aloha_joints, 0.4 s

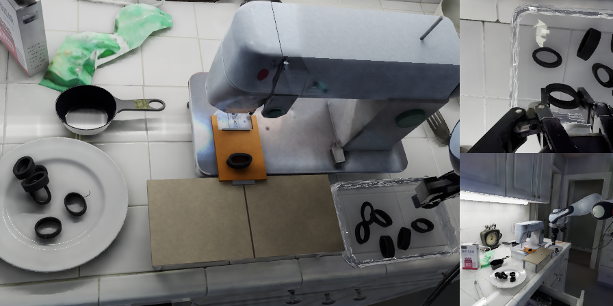R joints -19 47 -13 -70 11 117 -38, 671 -347 63, 1 1 -100, -12 99 1, 36. Camera 457 198 709, 41 -27 -87, -12 -96 25
[-0.336, 0.823, -0.218, -1.218, 0.183, 2.035, -0.670, 0.40]

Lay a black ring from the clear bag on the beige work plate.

[-0.332, 0.817, -0.224, -1.212, 0.168, 2.011, -0.663, 0.00]
